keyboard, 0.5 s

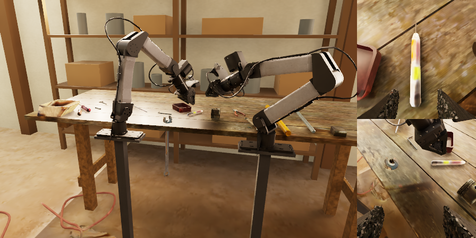R 152 255 1138, -54 51 67, 78 0 63, 59. L 66 356 1361, 44 82 37, 65 0 -76, 41. Camera 435, 0 32 95, 100 0 0

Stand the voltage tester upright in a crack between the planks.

L> d18 f34 w19 i4 l5 x1
